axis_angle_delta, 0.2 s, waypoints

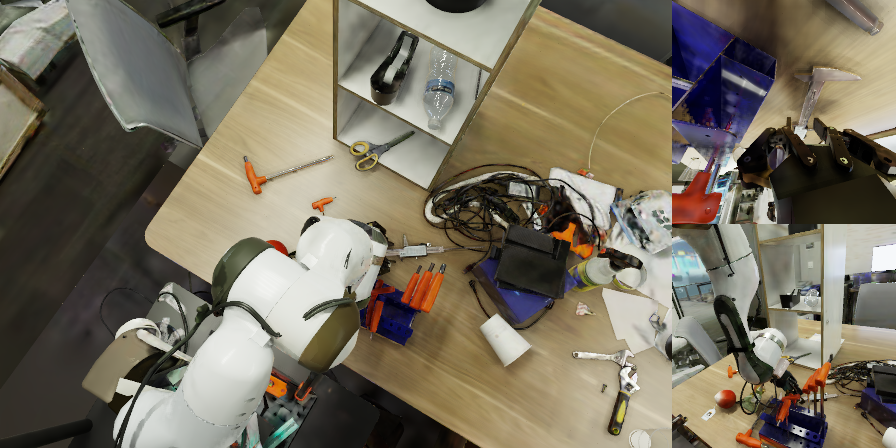R 558 -94 23, 34 -46 -82, 80 59 0, 40. Camera 251 -115 1345, 22 13 -97, 54 -84 1

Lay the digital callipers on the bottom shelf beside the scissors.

position: 0.3 0.1 -0.7; rotation: -0.52 -0.80 -0.29 0.4; gripper: 4.0
